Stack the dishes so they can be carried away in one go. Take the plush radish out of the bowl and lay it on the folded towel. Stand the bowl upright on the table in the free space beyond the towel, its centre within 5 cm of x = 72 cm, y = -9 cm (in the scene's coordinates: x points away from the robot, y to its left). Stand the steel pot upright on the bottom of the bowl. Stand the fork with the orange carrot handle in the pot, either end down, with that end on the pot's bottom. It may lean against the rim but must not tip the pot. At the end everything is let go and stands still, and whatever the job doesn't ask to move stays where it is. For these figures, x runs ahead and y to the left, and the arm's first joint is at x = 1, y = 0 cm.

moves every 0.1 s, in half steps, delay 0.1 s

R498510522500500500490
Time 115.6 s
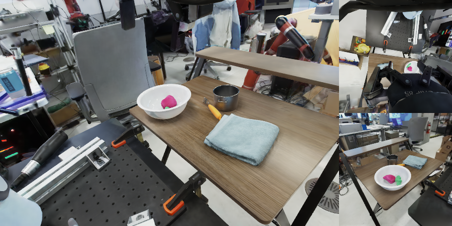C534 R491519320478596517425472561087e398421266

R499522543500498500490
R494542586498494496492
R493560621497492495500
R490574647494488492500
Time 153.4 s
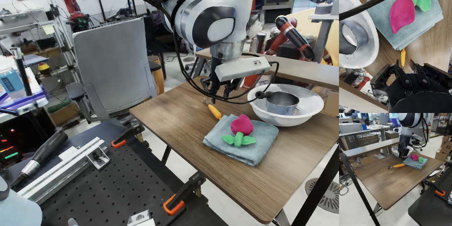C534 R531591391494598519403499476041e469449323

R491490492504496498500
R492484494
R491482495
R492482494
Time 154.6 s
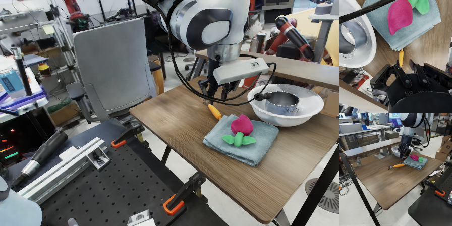C534 R529590390495598520403500474041e468447322

R502504501
R503502503
R503502503
R503502503
R503502503
R503502503
R503502503
R503502503
R503502503
R503502503
R503502503
R503522505
R505542509
R505560512
R507574514
R506570515
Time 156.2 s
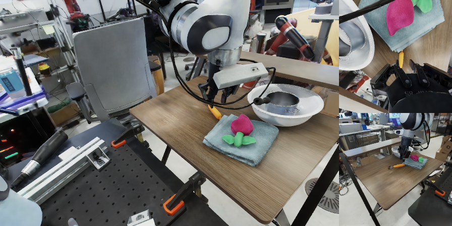C534 R529594391494598520403499475041e470450323

R507564516
R507550516
R506540515
R505526512
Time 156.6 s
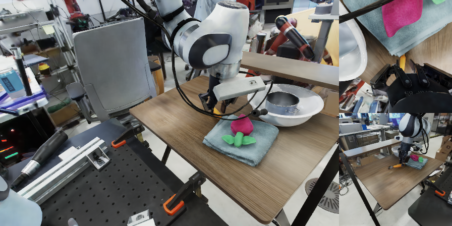C534 R529603391494598520403499476041e474456325

R505516509
R505508507
R505506507
R505504504
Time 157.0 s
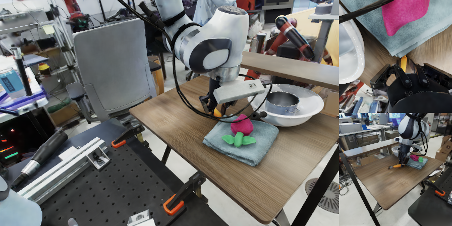C534 R530605392494598521403499476041e474458326

R502504501
R503504497498498499460
R502504494498500499460
R502502494498500499461
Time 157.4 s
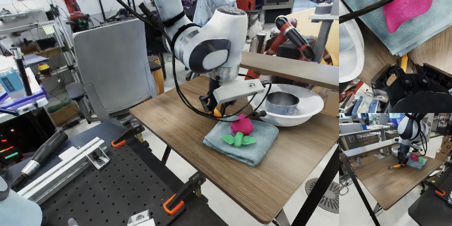C534 R530605393494598521403500475028e474458326

R503500497498500499471
R498496496498500499479
R498494496500500500480
R498494496500500500480
